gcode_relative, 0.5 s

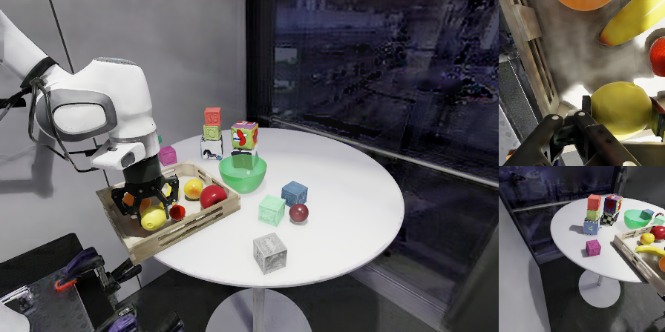R 338 9 63, -1 -3 -100, 95 -31 0, 55. Camera 178 -490 459, 60 64 -48, 72 -69 -1

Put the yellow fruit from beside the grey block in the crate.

G91 G1 X-0.6 Y1.6 Z-15.4 A0.0 B-0.1 C0.0 S14.8
